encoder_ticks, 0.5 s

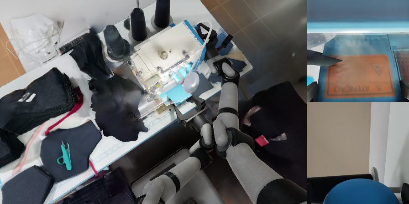R joints -24 -1 63 -50 53 37 -29, 604 -460 88, 99 -17 -1, -1 0 -100, 81. L joints -27 -27 -115 -45 -117 35 -85, 404 -242 58, 97 -1 -23, 1 100 -1, 76. Camera 320 -45 842, 18 -12 -98, -56 -83 0
1780,2041,2763,1482,2655,2468,1723,81,1737,1741,737,1536,722,2452,1081,76

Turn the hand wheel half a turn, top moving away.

1785,2053,2752,1505,2664,2461,1695,59,1743,1742,738,1535,726,2447,1083,73
